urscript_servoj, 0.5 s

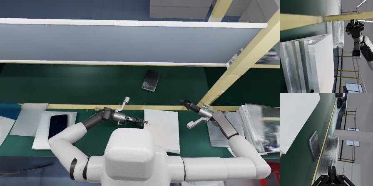R joints 19 87 -53 -90 -37 -39 -32, 429 -299 180, 60 76 -26, 16 20 97, 0. L joints -36 45 69 -94 -120 49 -13, 290 -48 110, -18 -95 -25, -6 -24 97, 67. Camera -17 -6 1175, 45 -1 -89, 1 -100 1
servoj([0.3285, 1.5257, -0.9280, -1.5634, -0.6512, -0.6828, -0.5557]) # right
rq_move(255) # right
servoj([-0.6370, 0.7798, 1.2123, -1.6455, -2.0951, 0.8593, -0.2315]) # left
rq_move(12) # left

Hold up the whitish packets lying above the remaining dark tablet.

servoj([-0.4950, 0.7104, 1.2401, -1.3613, -1.7484, 0.7935, -0.8157]) # left
rq_move(0) # left
